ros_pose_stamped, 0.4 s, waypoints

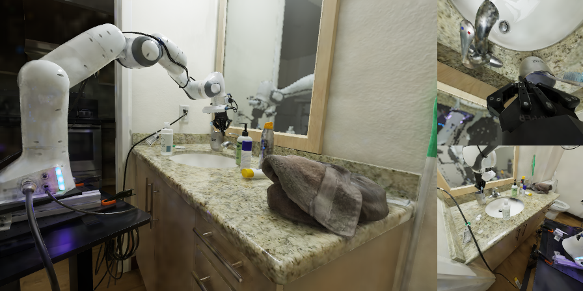R 819 -97 103, 24 -6 -97, -13 99 -10, 5. Camera -221 -821 208, 80 58 -14, 59 -80 6
pose: {position: {x: 0.8191, y: -0.0966, z: 0.1031}, orientation: {x: -0.073, y: 0.990, z: -0.040, w: 0.117}}
gripper: {position: 0.0050}

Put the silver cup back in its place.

pose: {position: {x: 0.8182, y: -0.0963, z: 0.1217}, orientation: {x: -0.070, y: 0.990, z: -0.040, w: 0.115}}
gripper: {position: 0.0000}
